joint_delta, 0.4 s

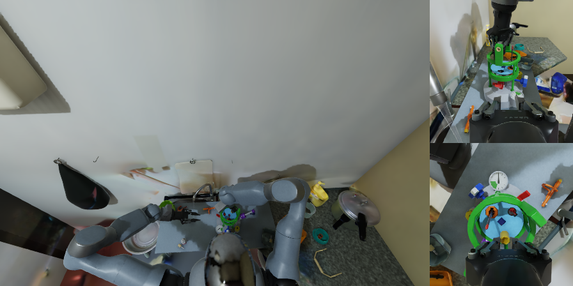R joints -106 -79 69 111 51 -29 -44, 403 -97 200, 12 -17 -98, 84 55 0, 20. L joints 105 29 -40 -110 -72 -23 41, 360 127 221, 5 -87 -50, -100 -6 1, 29. Camera -41 38 1313, 70 -3 -72, -5 -100 -1

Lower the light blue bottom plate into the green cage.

R486497497499498495513486 L500500500500500500500501
